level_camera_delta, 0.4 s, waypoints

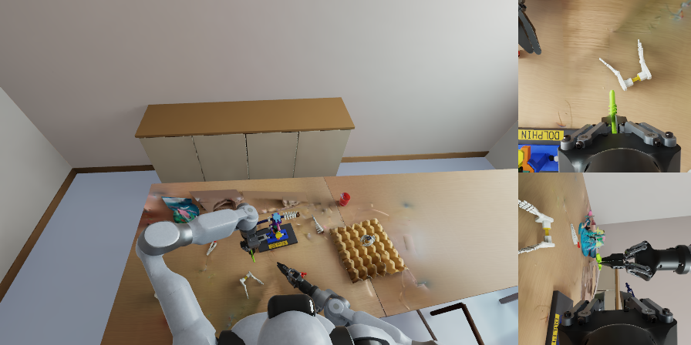R 67 1120 415, -73 10 68, -4 -99 10, 23. L -58 1151 482, 3 99 -10, -95 0 -30, 7. Camera 1290, -2 75 66, 100 2 0

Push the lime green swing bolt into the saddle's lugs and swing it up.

R500500500500500500501 L553484492500501499493
